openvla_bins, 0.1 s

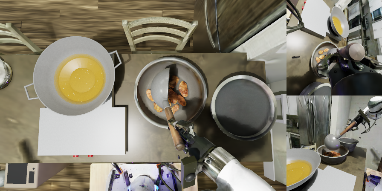R 105 109 621, -56 -45 69, -12 -79 -60, 31. Camera 1011, -1 -10 -99

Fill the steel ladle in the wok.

122 125 127 128 133 124 1
